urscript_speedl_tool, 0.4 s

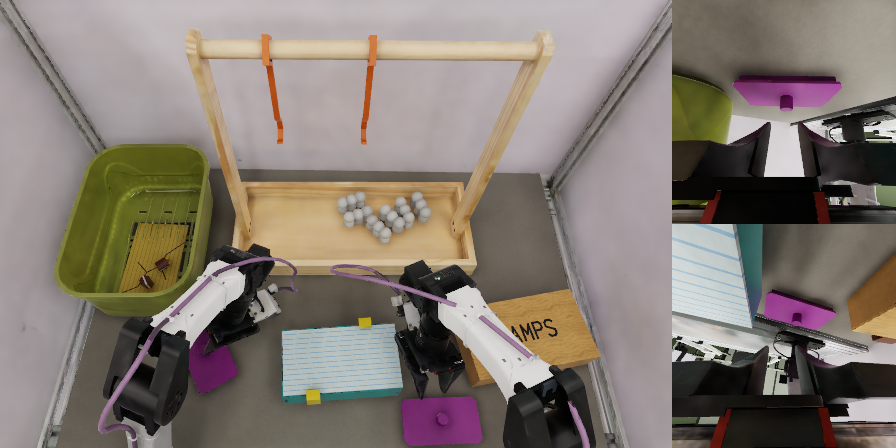R 186 927 188, -5 94 -32, 95 14 28, 43. L -261 976 291, -35 92 -17, 52 3 -86, 43. Camera 1050, 1 86 50, 100 -1 0

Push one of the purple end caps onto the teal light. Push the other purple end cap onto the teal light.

speedl(in_tool([-0.035, 0.041, 0.073, -0.01, -0.19, 0.38]), a=5) # right
rq_move(127) # right
speedl(in_tool([-0.001, 0.000, 0.002, 0.00, -0.01, 0.00]), a=5) # left
rq_move(127) # left
